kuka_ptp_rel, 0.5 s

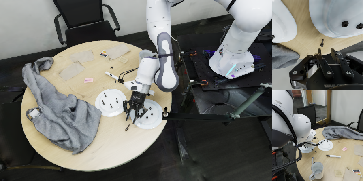R joints -45 80 35 -127 -29 204 -66, 516 162 54, 40 59 -70, -82 58 2, 36. Camera 546 524 925, -9 -53 -85, -99 16 0

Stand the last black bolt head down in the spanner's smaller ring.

PTP_REL {A1 -0.61, A2 3.08, A3 -0.19, A4 2.37, A5 -1.32, A6 -0.77, A7 -1.06}
GRIP(35.9)
